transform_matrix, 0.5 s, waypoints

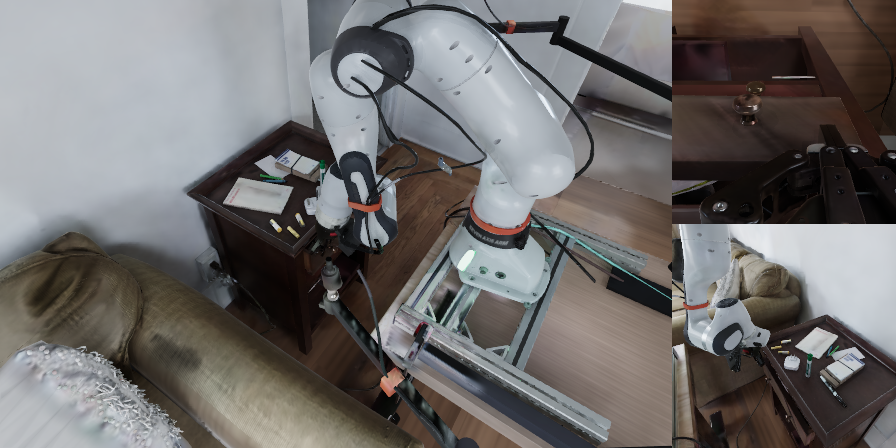R 389 120 204, 21 2 -98, -1 100 2, 0. Camera -69 681 1090, 40 -56 -73, -81 -59 0
matrix: -0.977 -0.014 0.211 0.389 -0.009 1.000 0.023 0.120 -0.212 0.020 -0.977 0.204; gripper: 0.000

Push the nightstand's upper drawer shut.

matrix: -0.976 -0.015 0.217 0.399 -0.014 1.000 0.007 0.118 -0.217 0.003 -0.976 0.199
